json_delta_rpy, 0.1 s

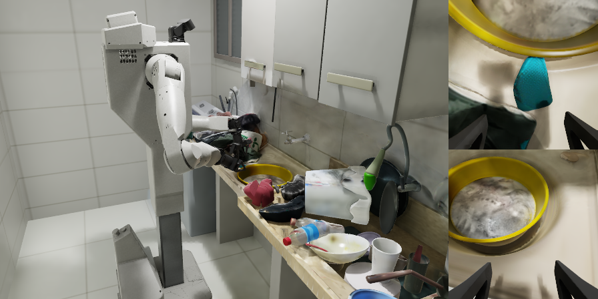R 362 -187 100, 82 18 -54, 24 -97 4, 58. L 536 179 11, 14 -24 -96, -93 -36 -5, 70. Base. Head 0 57. Camera -321 -1677 799, 35 87 -34, 93 -37 0

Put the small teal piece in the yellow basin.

{"right": {"position": {"x": 0.6, "y": -0.3, "z": 0.5}, "grip": 0.65}, "left": {"position": {"x": -1.2, "y": -2.2, "z": -0.8}, "rotation": {"roll": -0.1, "pitch": 0.1, "yaw": -0.2}, "grip": 0.80}}
